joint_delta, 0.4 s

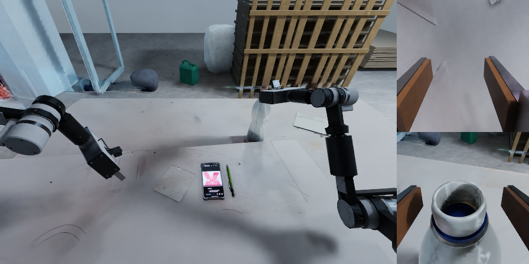R joints 152 -84 -97 -75 19 71 -4, 868 -289 230, 88 22 -42, 24 -97 0, 56. L joints -25 58 22 -121 -95 60 -36, 526 261 121, 17 -20 -96, -77 -64 0, 37. Torso joints 496. Base. Head 0 39. Camera 128 0 621, 77 0 -63, 0 -100 0

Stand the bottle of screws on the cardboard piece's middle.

R502499499510503492494444 L500500500500500500500499 E500499
